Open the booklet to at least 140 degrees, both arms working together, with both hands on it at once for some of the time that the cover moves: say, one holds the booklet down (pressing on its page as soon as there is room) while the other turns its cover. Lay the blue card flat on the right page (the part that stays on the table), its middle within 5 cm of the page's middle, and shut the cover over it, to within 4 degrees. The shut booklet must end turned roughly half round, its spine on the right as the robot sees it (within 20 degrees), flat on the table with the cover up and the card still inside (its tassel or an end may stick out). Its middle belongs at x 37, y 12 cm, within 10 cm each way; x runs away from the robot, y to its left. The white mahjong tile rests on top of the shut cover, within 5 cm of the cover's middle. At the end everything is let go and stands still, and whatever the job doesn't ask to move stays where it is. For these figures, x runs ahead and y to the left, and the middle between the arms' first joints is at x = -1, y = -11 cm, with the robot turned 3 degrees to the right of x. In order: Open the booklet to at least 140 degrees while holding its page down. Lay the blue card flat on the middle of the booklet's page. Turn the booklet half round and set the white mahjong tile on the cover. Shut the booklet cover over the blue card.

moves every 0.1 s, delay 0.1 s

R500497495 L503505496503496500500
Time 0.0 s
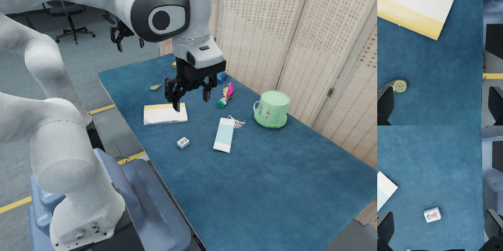C543 R501593374502600503412503453085e396511313 L437597479499600499413499450085e334511421

R499494491 L507511492506493500500
R499488483 L512520486510487500500
R498484476 L515528482513483500500
R497486478 L515534480515481501500
R497490483 L514536481516480501500
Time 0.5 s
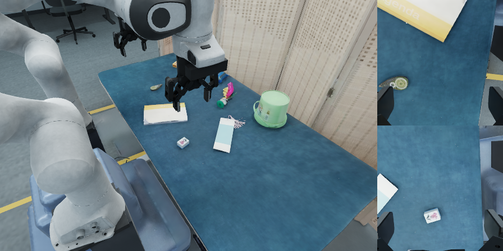C543 R501590370501600503411503454085e395512313 L441602473499600510422505438085e336510419

R496495489 L515536484516479501500
R497498493 L516535486516479501500
R497500493 L517535487516479501500
R498500495 L518535486516479502500
R498500496 L519536485515480502500
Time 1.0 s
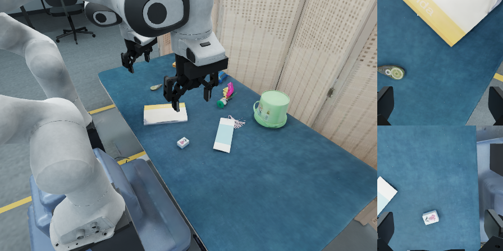C543 R501589368501600503412502453085e394513312 L446613465493595529442520421085e345509414

R499500497 L521535484515480501500
R499500498 L524534483514480501500
L525534482514480501500
L526534480513479501500
L525534478512479501500
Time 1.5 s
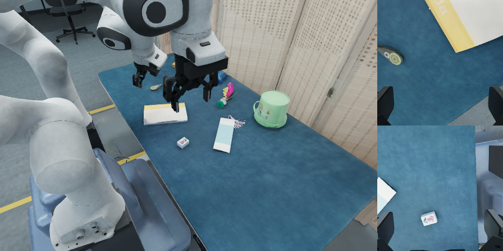C543 R501588368501600503412503453085e393513312 L452624459483586548463539416085e362507417

L525534477511478501500
L525535475510478501500
L526536473508478501500
L527540470506477500500
L525543470504477501500
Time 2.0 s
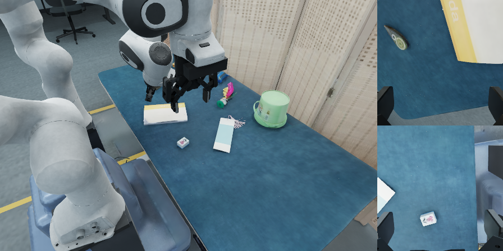C543 R500589367501600503412502453085e393513311 L459632453472575560485559420085e389507437

L520543473504479502500
L516537479506483503500
L512524487506489502500
L512514491507492501500
L511508494507494500500
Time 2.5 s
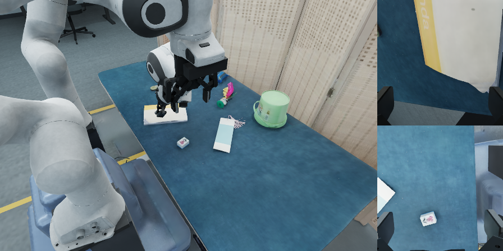C543 R500589367501600503412502453085e393513311 L463644444457571555501562421085e413520458

L511506496507495499500
L509507496506495500500
L508510495506495500500
L507512495505495501500
L507513494505494501500
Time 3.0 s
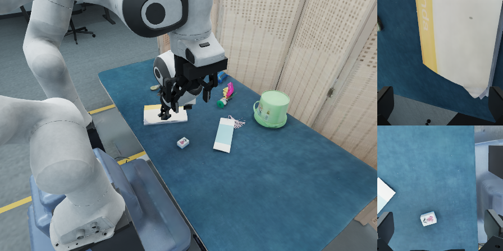C543 R501589367501600503412503453085e393513311 L465645443454568557507567426085e418524457

L505512495504495501500
L504510497503497501500
L503507498502498501500
L502505500
L502503500
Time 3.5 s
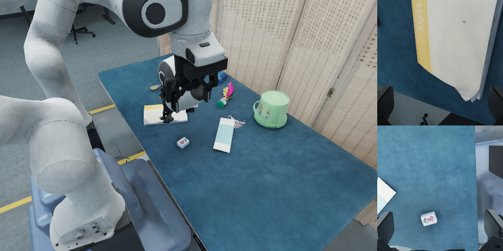C543 R501589368502600503412503453085e393513311 L466647442452567557509568427085e422528457

L502503500
L501503499
L501503499
L501503500
L501502501
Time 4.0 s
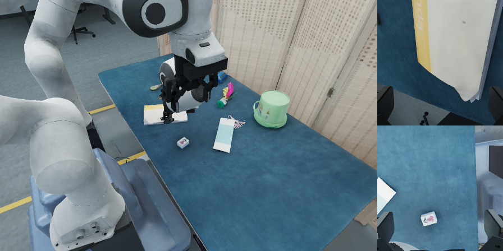C543 R501589368502600503412503453085e393513311 L467648441451566557509569428085e423529457

hold
hold
L500498501
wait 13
L500506504
L500513507
L500526511
L500538514
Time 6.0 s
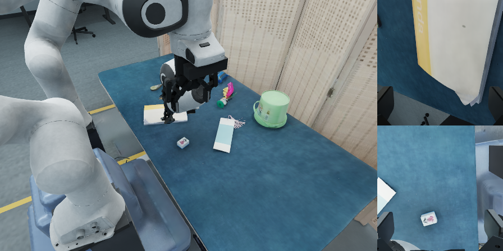C543 R501589368502600503412503453085e393513311 L467649443452565558509570429085e424530457

L499541511
L498539505
L499533500
L500526496
L502522495
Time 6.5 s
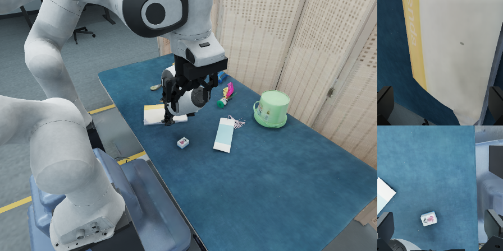C543 R501589368502600503412503453085e393513311 L466658448451565558508570429085e426533459

L503520496
L503520498
L503521499
L502520502
L501519504
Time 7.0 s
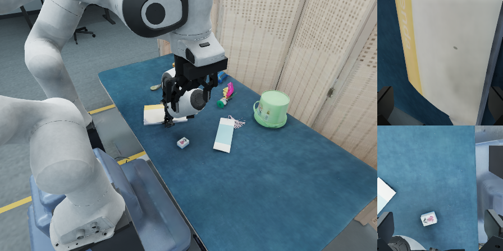C543 R501589368502600503412503453085e393513311 L466660448452565558508570429085e427534459

L501517505
L500516506
L500515507
L500515509
L499514512
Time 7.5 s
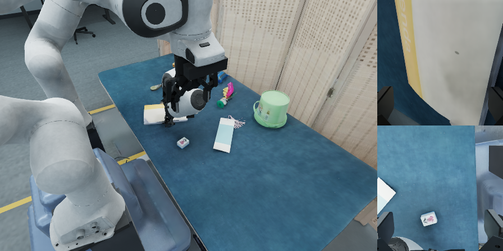C543 R501589368502600503412503453085e393513312 L466661451451565559508570429085e427535460

L498513514
L498511515499499500500
L497509516
L496507515500500500500
L496505515
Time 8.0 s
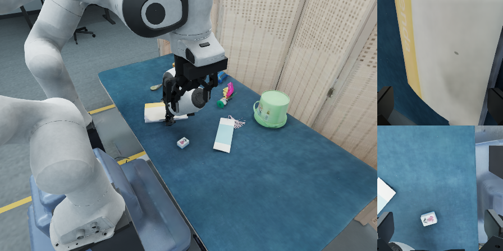C543 R501589368502600503412503453085e393513312 L466661455450564558510571430085e427535461

L496503514502501500500
L496501515503501500500
L496499515504501501500
L495497515505501501500
L495496515505501501500
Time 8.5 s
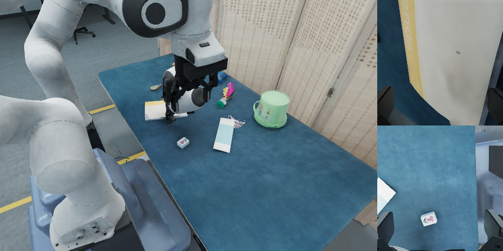C543 R501589368502600503412503453085e393513312 L466660459450562560510573433085e426534461

L495495515506501501500
L495491518505501501500
L494487520504501501500
L495488516
L496491511
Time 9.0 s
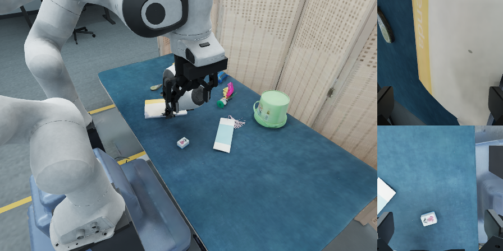C543 R501589368502600503412503453085e393513312 L465657464449559563510577436085e425533461

L496495506
L496499504
L496502503
L496502502
L497502502
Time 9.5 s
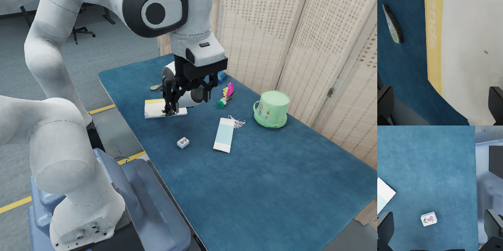C543 R501589368502600503412503453085e393513312 L465656465450558564509577437085e424531460

L499502501
hold
hold
L502500499
hold
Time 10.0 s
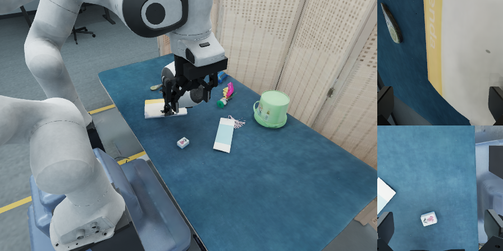C543 R501589368502600503412503453085e393513312 L464656466450558564508577437085e424531460

hold
hold
hold
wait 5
L500500496498502497500
L501500492497505494500
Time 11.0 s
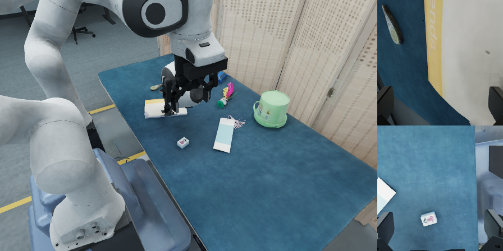C543 R501589368502600503412503453085e393513312 L465656465451559564508577436085e423530459

L501499489496509491500
L501496489497511490500
L500494490498511490500
L499494494499507492500
L500495495499506492500
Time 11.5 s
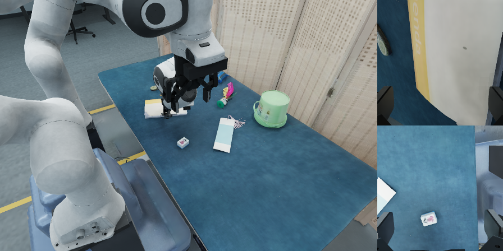C543 R501589368502600503412503453085e393513312 L466657461464566565507572431085e419525457

L501497496499506492500
L502499494498506491500
L502499493498506490500
L501498495499504492500
L500497498501502494500
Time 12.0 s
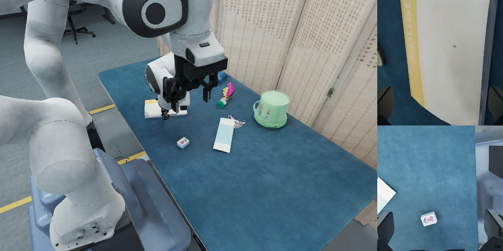C543 R501589368502600503412503453085e393513312 L466657458474571565507569428085e415521455

L501497500501501496500
L502498501501500497500
L503499501501500497500
L503499501501499497500
hold
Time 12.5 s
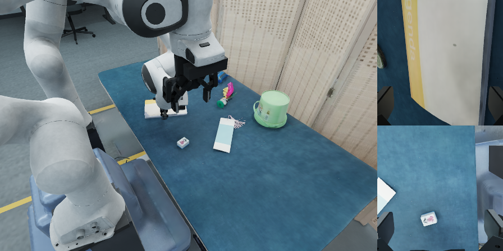C543 R501589368502600503412503453085e393513312 L466656458477571567508570429085e413520455

hold
hold
hold
hold
hold
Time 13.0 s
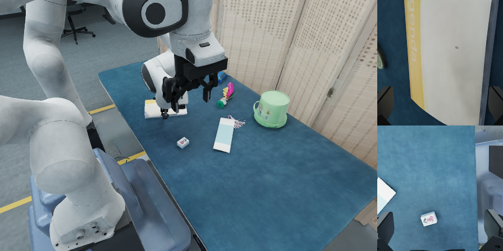C543 R501589368502600503412503453085e393513312 L466656458478571567510570429085e413520456

L500505501
L500510502
L500515503
L500519503
L500520502
L500520501
L501518500
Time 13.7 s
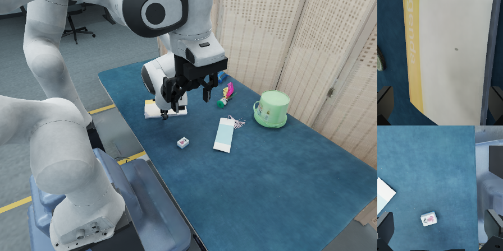C543 R501589368502600503412503453085e393513312 L465659460478570567509570430085e414521457

L503517499
L504516499
L505516500
L505516501
L505514501
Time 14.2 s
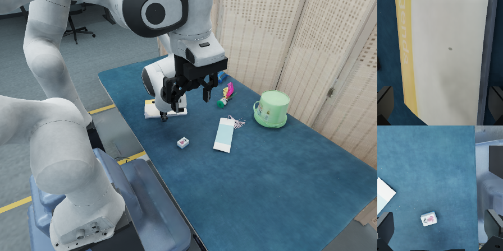C543 R501589368502600503412503453085e393513312 L465662461478571567509570429085e416523458

L506511500
L506509498
L507508498
L507508498
L507508498
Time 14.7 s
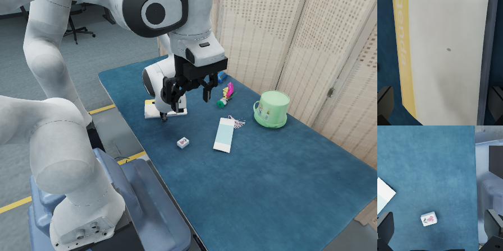C543 R501589368502600503412503453085e393513312 L464663461478571567509570429085e417524458

L507508498
L506507498
L504506498
L502504499
hold
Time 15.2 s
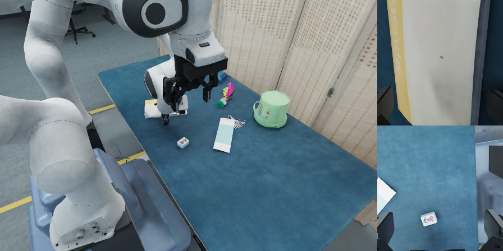C543 R501589368502600503412503453085e393513312 L466665461477571567509570429085e419525458

hold
L499497499
L499497500
L499497500
L498498503
L498500506
L498500508
L497500511
L495500514
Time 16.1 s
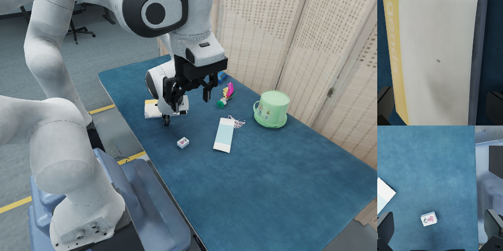C543 R501589368502600503412503453085e393513312 L467665461477571567509570429085e419526459

L494500517
L493499519
L492497521
L491495522
L490493524
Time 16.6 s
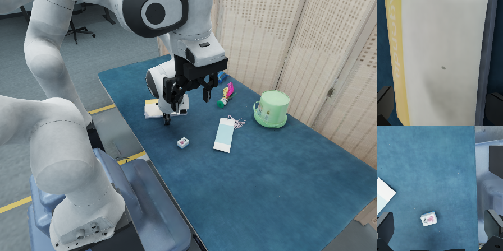C543 R501589368502600503412503453085e393513312 L467666463478572566510569428085e419526460

L490491526502499501500
L489490526503500502500
L489488524504500502500
L489486522506501502500
L489484522507501502500
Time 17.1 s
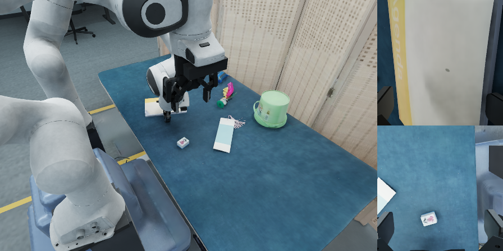C543 R501589368502600503412503453085e393513312 L467666468477571567511570430085e418525461

L488483522507501503500
L488481521507501502500
L488480521508501502500
L488476523507501502500
L487472525505501502500
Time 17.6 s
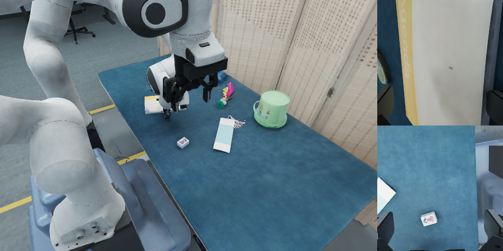C543 R501589368502600503412503453085e393513312 L467663473476566571510574434085e417525460

L488475521504501502500
L488479517503501502500
L488484513
L488488509
L488490508
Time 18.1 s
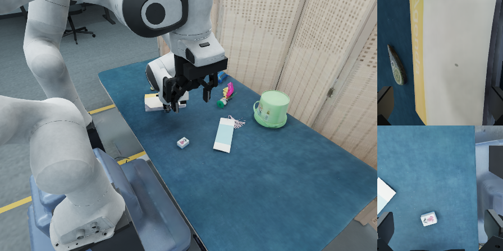C543 R501589368502600503412503453085e393513312 L466659477477565573510576436085e415522459

L489490508
L490490507
L493491505
L496494502
L498498499
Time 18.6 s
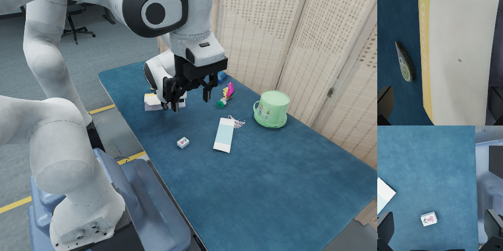C543 R501589368502600503412503453085e393513312 L464657479477563574508577437085e413520459

L500502497
L500504496
L500504497
L501503497
L501503498
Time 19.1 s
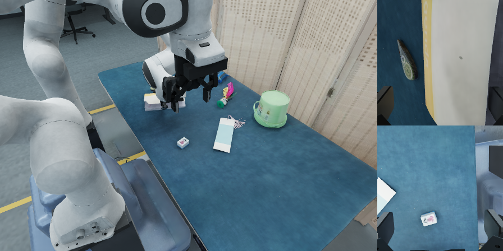C543 R501589368502600503412503453085e393513312 L463656479476563574509577437085e412520458

L501503498
L502502499
L502502499
L502502499
L502502499
L502502499
L502502499
L502502499
L502502499
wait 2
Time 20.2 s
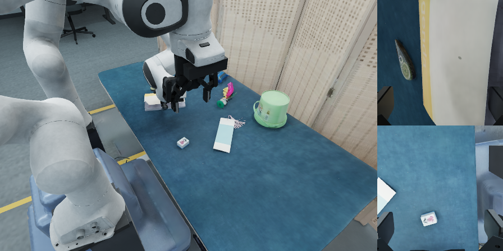C543 R501589368502600503412503453085e393513312 L464657478476564573509576436085e412520458

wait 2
L499498501
L499498501
R497508512501496499500 L499492509499500499500
R493515523502493499500 L499486516497500499500
R489523533503489498488 L499479523494501497500
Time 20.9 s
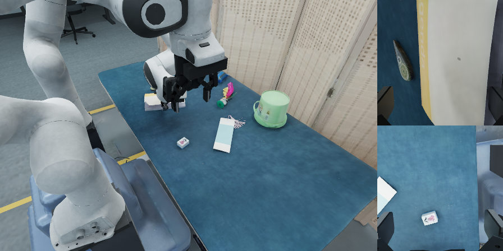C543 R501590370503600504412504452085e394513311 L464657479476564573508576436085e411519458

R486528539503486499488 L499472527491502495500
R485529540504485498489 L497467529490503493500
R488521529503488499500 L493470523493503494500
R489521529503487499493 L490469519492504494486
R489521531504486499493 L489471515490504494486
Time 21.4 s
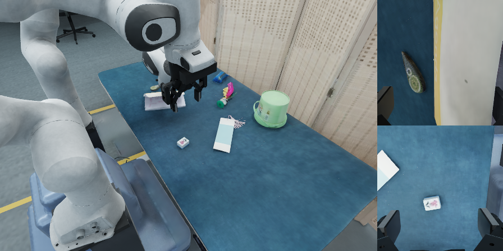C543 R496599383504600508419508442073e397511311 L467650488480573565511568427084e402514458

R488524537504485498493 L490471515487505493487
R489520529503488499500 L490475515491504494500
R488521530503487499492 L489477516491503494485
R488522533503486499492 L488481514489502494485
R487524537504485498493 L489484513487502494485
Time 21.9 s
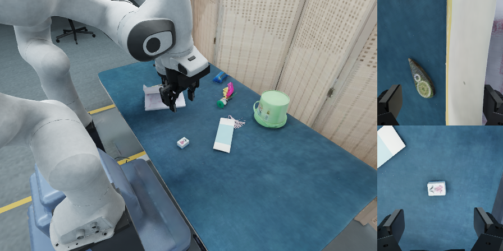C543 R493607394505599513428513432059e403509312 L467643492487584553512554417057e392508453

R489520530503488499500 L488487512490502495500
R488522531503487499493 L488488514490502495486
R489522533503486499492 L488490513489502495487
R488525538504485499493 L489490513487502495487
R489520530503488499500 L489491512491501495500
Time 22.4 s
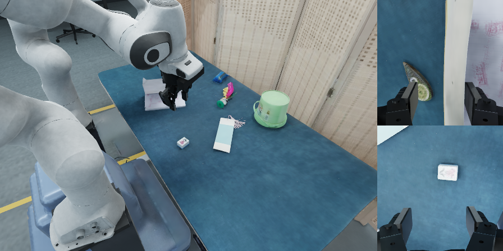C543 R489614406506598518438518424051e411506316 L467640497492593537514538408043e387506451

R489522531503487499493 L489493511491501496491
R489522533503486499493 L489495508489501496491
R487524539504485498493 L490497506487501496491
R489519531503487499500 L490497507491501496500
R489521534503487499492 L490496511491501496492
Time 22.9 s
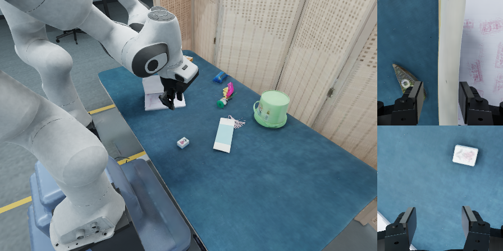C543 R485623417505597522449522417044e420503324 L466640500495598521514521403033e385505451

R490521537503486498492 L491496513490501496493
R490522542504485498493 L492495515487501496493
R492518535503488499500 L493495515491500496500
R492520537503487499493 L494496514493500498500
R492521539503486498493 L494498511494500499500
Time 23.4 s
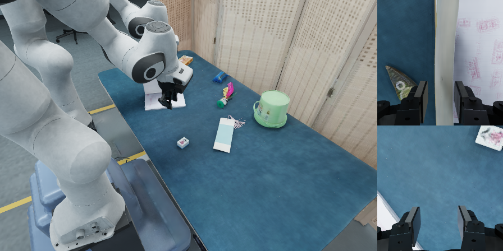C543 R481631428504596527460526412036e429503335 L464639504499600506515506401026e384505453

R491523543504485497493 L495499509493500499500
R494518535503488498500 L496500508495500499500
R494520536503488498492 L497501507497500499500
R494521539503487498492 L497503505
R493522544504485497493 L498503503
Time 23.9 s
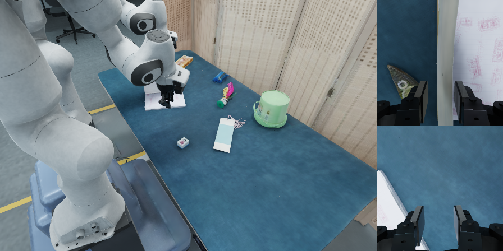C543 R477639439501595531472530409022e435504349 L464638505500600501515501401026e384506453

R494518537503487497500 L497503503
R493520539503487497493 L498502503
R492521541504487497493 L498502503
R491522545505485496493 L498502502
R494517538504488497500 L500501501
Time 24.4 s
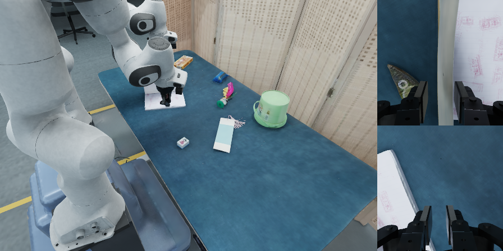C543 R473647451499594534485534407015e440509362 L463638506500600500515500401026e384506454

R495519539504488497492 L501500500500500500474
R496520541504487497492 L502500499500500500474
R496520543505486497493 L501500499500500500475
R498516538505489497500 L501500499500500500490
R499515535505490497493
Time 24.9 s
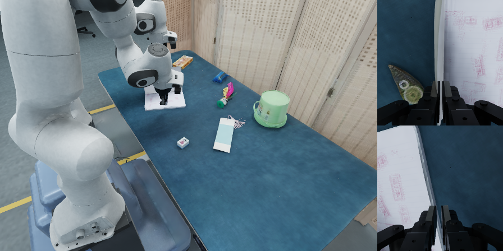C543 R469655463496593537498537407007e445515373 L463639506500600500515500401003e384506454

R500512532504490497493
R500509529504491497493
R500506527504492497500
R500504524504492497500
R501503521503493498500
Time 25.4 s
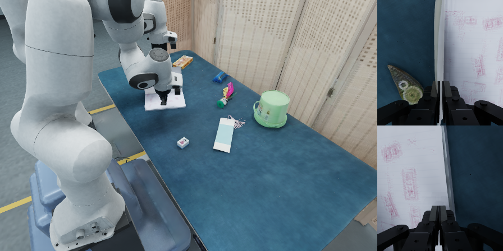C543 R467661470495592539505539408001e450521380 L463639506500600500515500401003e384506454

R502501519503493498499
R503501518503494497499
R502500518503494497499
R502500517503493497499
R502499515503494497499
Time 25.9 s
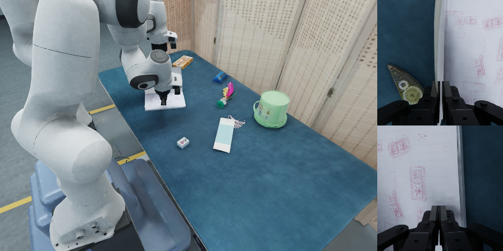C543 R466663473494591540508540409001e452524382 L463639506500600500515500401003e384506454

R504498513502495497499
R505496511502495498499
R505495510502495498499e504502500
R505495509502495497499
R505495509502495497499
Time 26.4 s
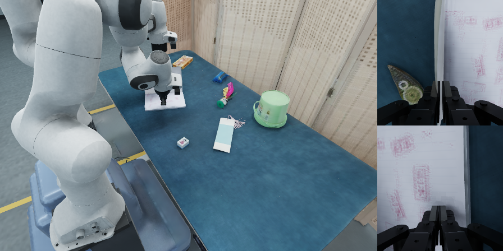C543 R466663475493591541509541409001e452525383 L463639506500600500515500401003e384506454

R504496508502496498499
R502497505501497499499
R501499503
hold
hold
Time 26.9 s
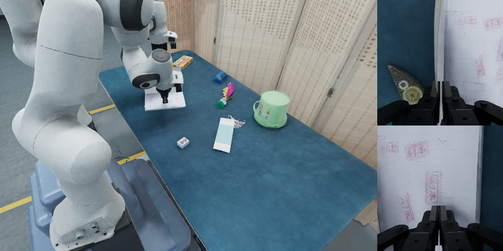C543 R468662477494591542514542410001e453525383 L463639506500600500515500401003e384506454

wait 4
R499502499
R499505499
R499507499
R500509500
R501509501
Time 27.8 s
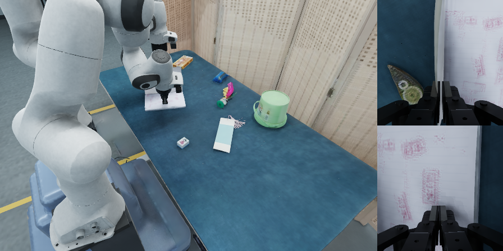C543 R467664476493591541514542410001e454526383 L463639506500600500515500401003e384506454

R502509501
R502509501
R502509501
R502509501
R502509502
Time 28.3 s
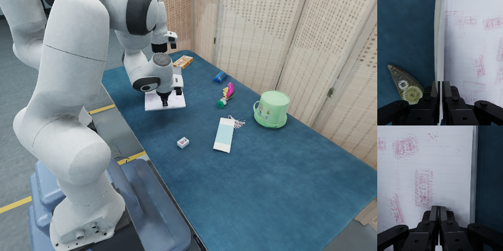C543 R467666476492591541514542410001e456527384 L463639506500600500515500401003e384506454

R502511501
R500500500500500500499
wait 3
R500501500 L500500503498500500497
R500503500 L499499505495500499497
R500503500 L498499513488500498497
